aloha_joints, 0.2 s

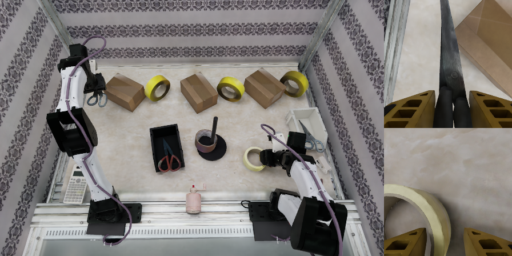R joints -13 56 20 -27 -19 -16, 218 -303 40, 49 21 -85, 17 -98 -15, 31. L joints 15 119 113 -62 0 -1, 477 407 169, 37 10 -92, 23 -97 -1, 29. Camera -169 3 961, 49 1 -87, -1 -100 -1
[0.259, 2.071, 1.975, -1.078, -0.001, -0.019, 0.32, -0.232, 0.985, 0.351, -0.465, -0.327, -0.287, 0.34]

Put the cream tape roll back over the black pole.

[0.164, 2.159, 2.100, -1.146, -0.121, -0.299, 0.00, -0.219, 1.000, 0.331, -0.421, -0.325, -0.278, 0.33]
